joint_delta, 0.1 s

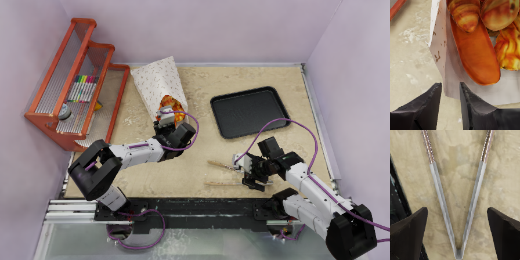R joints 23 52 25 -46 -24 -53, 125 -206 37, 8 47 -88, 98 -19 -1, 75. L joints -48 90 46 -9 -65 -44, 319 161 104, 84 41 -36, 40 -91 -11, 26. Camera -155 24 977, 47 -1 -88, -1 -100 0

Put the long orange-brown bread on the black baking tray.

R568475597425544554499 L444429507332474389501
